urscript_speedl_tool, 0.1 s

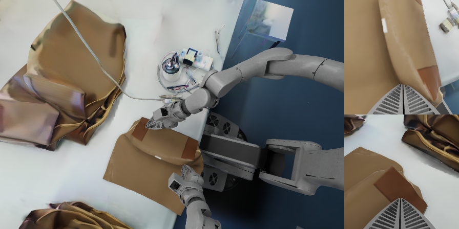R -109 859 132, -68 71 -19, -27 0 96, 0. L 59 873 -57, -8 90 43, 55 -32 77, 0. Camera 942, 0 98 21, 100 0 0

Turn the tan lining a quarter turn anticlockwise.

speedl(in_tool([0.012, 0.010, -0.019, 0.00, 0.00, 0.00]), a=5) # right
rq_move(255) # right
speedl(in_tool([0.008, 0.024, 0.005, 0.00, 0.00, 0.00]), a=5) # left
rq_move(255) # left
